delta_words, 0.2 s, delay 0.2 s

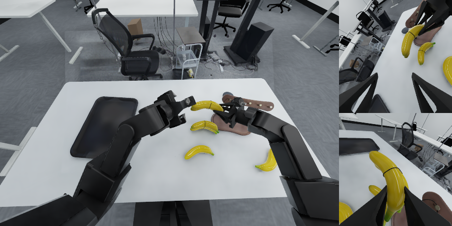R 223 422 271, -64 42 64, 61 -23 76, 33. L 35 356 242, 50 56 66, 43 50 -75, 75. Base. Camera 626, 0 86 51, 100 0 0

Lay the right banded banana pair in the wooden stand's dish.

R right 42 down 17 near 6 tipnear 3 cw 4 close 33 L right 0 open 1 B500500500
